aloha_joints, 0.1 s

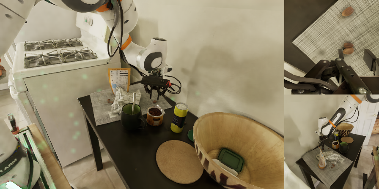R joints -1 41 4 -100 -1 146 -28, 684 29 42, 8 3 -100, -50 87 -1, 41. Camera 105 -426 519, 61 59 -53, 72 -70 5
[-0.025, 0.718, 0.064, -1.745, -0.017, 2.555, -0.495, 0.46]

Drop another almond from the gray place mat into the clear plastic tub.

[-0.051, 0.782, 0.089, -1.711, 0.003, 2.609, -0.532, 0.46]
